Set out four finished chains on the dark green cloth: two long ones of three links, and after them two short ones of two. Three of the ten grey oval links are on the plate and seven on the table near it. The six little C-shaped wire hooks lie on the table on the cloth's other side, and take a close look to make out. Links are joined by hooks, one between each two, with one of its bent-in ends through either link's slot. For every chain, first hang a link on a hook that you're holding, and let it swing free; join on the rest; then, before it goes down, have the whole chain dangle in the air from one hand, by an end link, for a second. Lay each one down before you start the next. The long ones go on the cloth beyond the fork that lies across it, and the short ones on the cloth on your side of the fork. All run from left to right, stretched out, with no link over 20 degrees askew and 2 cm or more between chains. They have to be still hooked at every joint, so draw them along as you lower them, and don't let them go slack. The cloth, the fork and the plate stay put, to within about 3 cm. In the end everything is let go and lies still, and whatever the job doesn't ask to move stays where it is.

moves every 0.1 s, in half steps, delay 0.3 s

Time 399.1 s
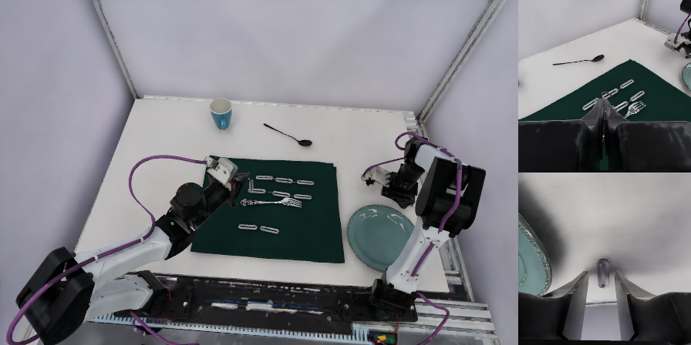C557 R620729373499600498531502595032 L493675366564502577577500436001

R500502500500500500488
R498502499500500500488
R498502496497500500488
R496502495497500500490
R496502492496500502492
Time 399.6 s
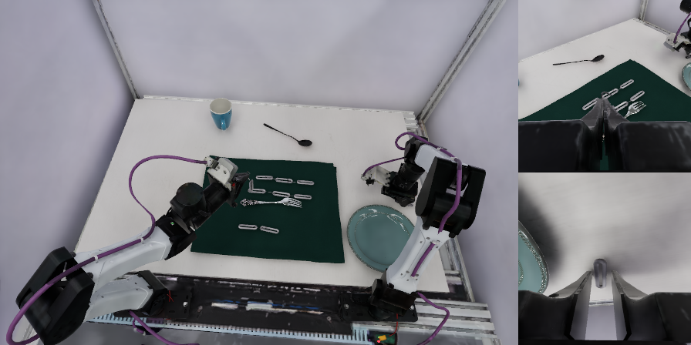C557 R621729374500600499531501595019 L493675366564502577577500436001

R496502492496500502493
R496502492496500502495
R498502493497500500495
R496502495497500500504
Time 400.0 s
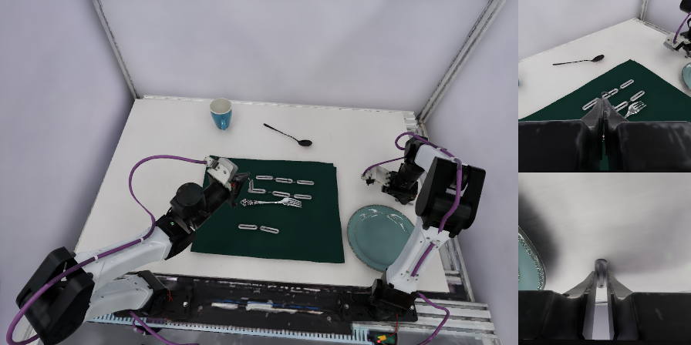C557 R621729375500600500530500595012 L493675366564502577577500436001

R498502496
R498502496
R498502496
R498502496
